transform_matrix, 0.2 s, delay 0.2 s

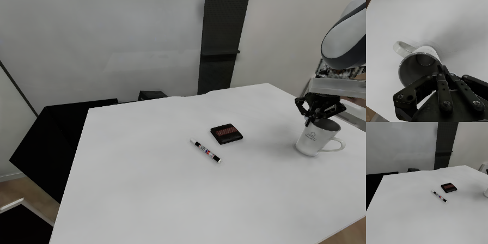R 501 -177 118, -8 -6 -100, 76 64 -9, 6. Camera 284 389 427, 73 -30 -61, -37 -93 2
matrix: -0.643 0.762 -0.075 0.501 0.766 0.641 -0.058 -0.177 0.004 -0.095 -0.996 0.118; gripper: 0.006

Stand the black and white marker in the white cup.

matrix: -0.617 0.785 -0.055 0.497 0.787 0.615 -0.041 -0.171 0.002 -0.068 -0.998 0.116; gripper: 0.040
